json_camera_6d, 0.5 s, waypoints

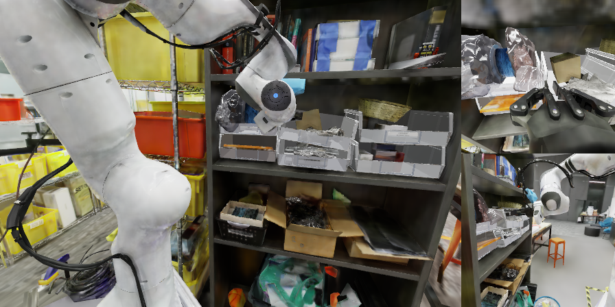R 212 -140 784, 31 -2 95, 94 15 -30, 20. Camera 289, 1 -96 -27
{"arm": {"position": [0.212, -0.140, 0.784], "rotation": [0.132, -0.989, -0.066, 0.941, 0.146, -0.305], "gripper": 0.020}}

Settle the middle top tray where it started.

{"arm": {"position": [0.203, -0.143, 0.715], "rotation": [0.123, -0.992, 0.018, 0.947, 0.112, -0.300], "gripper": 0.020}}
